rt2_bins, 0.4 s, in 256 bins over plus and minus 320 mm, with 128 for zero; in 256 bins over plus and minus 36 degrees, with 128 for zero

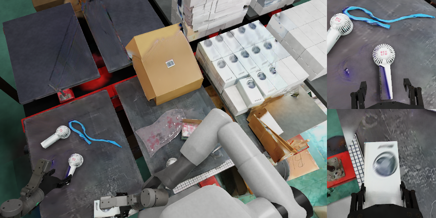R 232 227 55, 20 61 -76, 95 -31 0, 61. L 448 395 79, 48 -43 -76, -66 -75 0, 72. Camera 121 66 1043, 39 -18 -90, -42 -91 0

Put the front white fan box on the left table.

0 128 128 128 127 128 128 0 128 128 128 128 128 128 0
